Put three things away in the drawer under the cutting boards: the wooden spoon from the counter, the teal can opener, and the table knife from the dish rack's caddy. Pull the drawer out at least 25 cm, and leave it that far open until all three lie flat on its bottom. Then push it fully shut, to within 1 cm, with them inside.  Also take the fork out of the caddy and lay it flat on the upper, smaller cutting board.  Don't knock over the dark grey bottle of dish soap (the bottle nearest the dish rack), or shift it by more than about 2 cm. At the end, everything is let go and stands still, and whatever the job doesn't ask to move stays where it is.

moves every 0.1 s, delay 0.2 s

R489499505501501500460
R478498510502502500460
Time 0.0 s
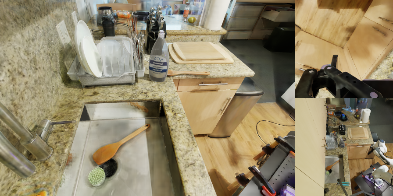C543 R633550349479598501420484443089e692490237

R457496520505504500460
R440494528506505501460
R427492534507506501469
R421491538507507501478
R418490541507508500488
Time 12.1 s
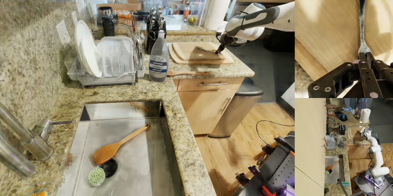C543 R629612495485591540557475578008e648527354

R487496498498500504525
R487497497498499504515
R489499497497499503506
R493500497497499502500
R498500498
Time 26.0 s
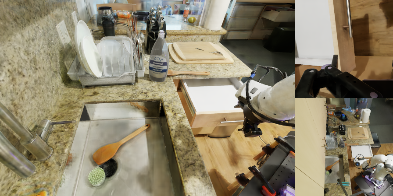C543 R590608336514588546497547412088e665472280

R441491441494502505500
R442494438493502505500
R445497433492501507500
R447499429491501509500
R451502424490501512500
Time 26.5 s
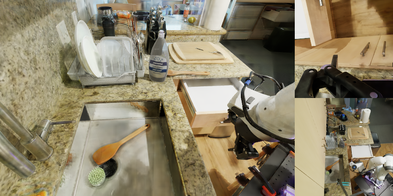C543 R568603313504593536495537407089e661472279

R455505421489501513500
R462507417488500514500
R467508415488500515500
R472510413487499516500
R476511412486499517500
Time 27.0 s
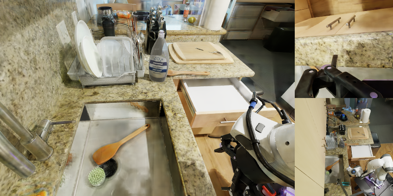C543 R550602284485596523494522403089e656472277

R481513417486499516500
R484513424488499514500
R489512442490499510500
R491511457492500507500
R492509476495502504500
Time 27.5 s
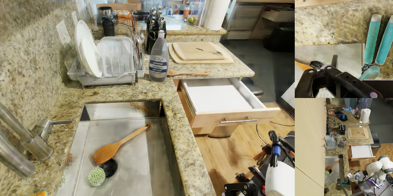C543 R541604254462592506497506400089e650473274

R493507488497503502500
R494505494498503500500
R495504496499503500500
R496504496
R496505496
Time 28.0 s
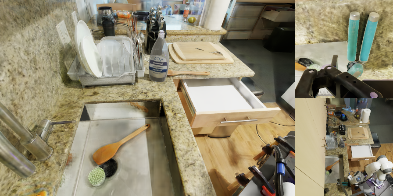C543 R540605246457590501498501400089e646473274

R497505496
R497504498
R498503500
hold
hold
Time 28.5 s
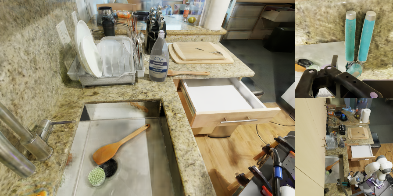C543 R539606245457590501497500400089e644474274

R501499501
R502498501
R502498501
R502499502
R501498502
R501498501
R501498501
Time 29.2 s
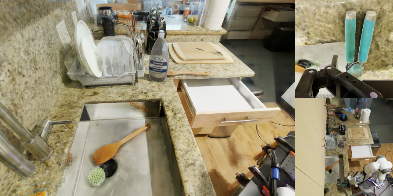C543 R538607245458591501496500400089e643474274

R501498500
R501498500
hold
hold
hold
hold
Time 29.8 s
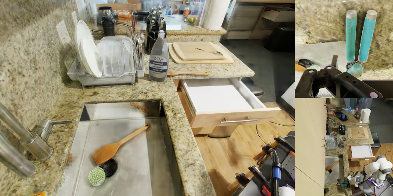C543 R538606245457590502496500400089e644474274

hold
R494509501
R487516502500499499500
R478527502499498499500
R468535502
R467539501498498499500
R470540499497498499500
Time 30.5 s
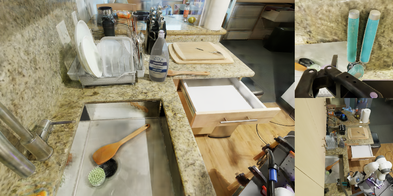C543 R537608246457590503497502400089e640475274

R476537496496498499500
R482533493496498499500
R487525491496498499500
R490517490496499499500
R493511491496499499460
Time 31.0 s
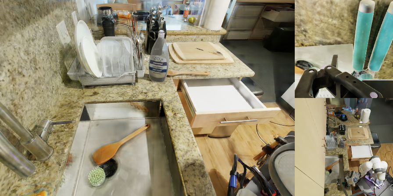C543 R530618249457590504498503400089e626480276

R495508493497499500460
R496507494497499500460
R497508494497499500460
R497508495497499499460
R498507497498499499460
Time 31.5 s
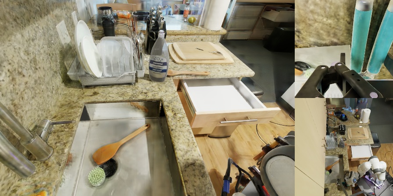C543 R529620247457590503498502400062e623481276

R499505499499499499460
R501506499500499499460
R502506499500499499460
R503506499
R503506500
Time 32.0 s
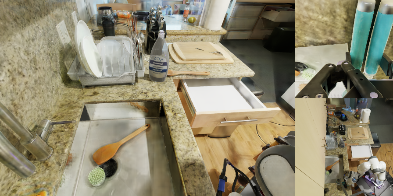C543 R527621247457590501498500400051e622482276

R503506500
R503506500
R503494501
R503482502
R506473516503501496490
R509464531506501495490
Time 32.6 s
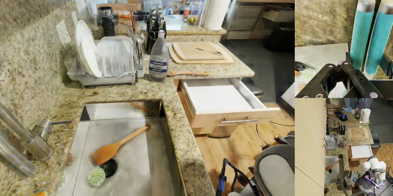C543 R527621246457590500498499400051e622482276

R515460559512502493490
R521458581517502491490
R522459594517502489490
R520461598516502488490
R510465596511501487490
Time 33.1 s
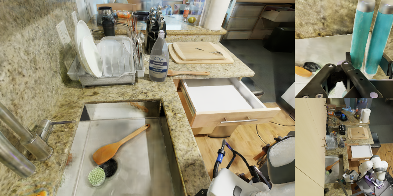C543 R526614260466594508495506400051e629479278

R501469593507500487490
R497474591503499488490
R496477591500498489490
R504483589496497491490
R511489587493497492490
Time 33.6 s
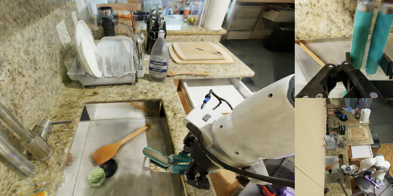C543 R527606296480596519493518402051e635476281

R518492585492496494490
R522492584491495495490
R527492580491495496490
R531492578491494498490
R538494572492494501490
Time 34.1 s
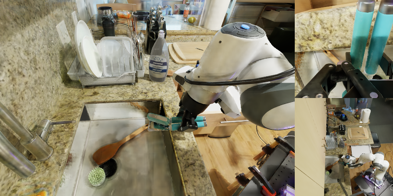C543 R533605332487598512495511401051e634477289

R545495568492494503490
R555497560493494505490
R561498554494494508490
R568500547496493510490
R572500542497493512490
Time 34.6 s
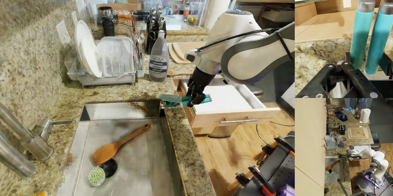C543 R549607362485599503498503400051e635478297

R574499539499494513490
R575497538500494514490
R574496538500494515490
R572496538500494515490
R564505534500494514490
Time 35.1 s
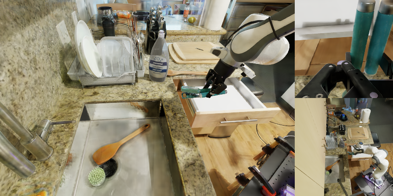C543 R578613382474597498503499400051e641479303

R555514531499494513490
R538527526499495511490
R524537524499495509490
R511545520499496508490
R504551518499496507490
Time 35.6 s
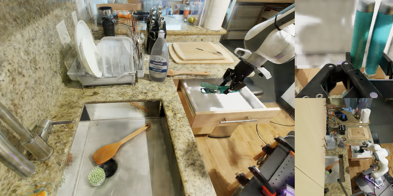C543 R605620396464593498505500400051e645481312

R499549515500497506490
R496545515501498506490
R494534513502498505490
R492523511502499505490
R490515508503499505490
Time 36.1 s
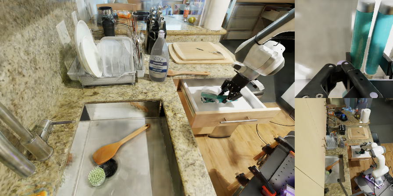C543 R611642399462592494508497400051e640492327

R489510506503499506490
R489507504503499506490
R490506503503499505490
R491501503503500505490
R492499503502500504490
